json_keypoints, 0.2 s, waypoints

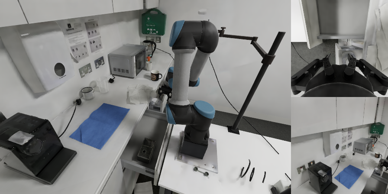R 293 -350 -18, 19 0 -98, 98 0 19, 60. Camera 112 657 707, 27 -77 -58, -94 -33 0
{"arm": {"points": [270.6, -350.2, 100.1, 253.8, -349.9, -25.2, 332.2, -349.9, -10.3]}}

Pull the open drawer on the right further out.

{"arm": {"points": [269.2, -366.2, 70.1, 255.3, -366.3, -55.6, 333.6, -366.2, -38.7]}}
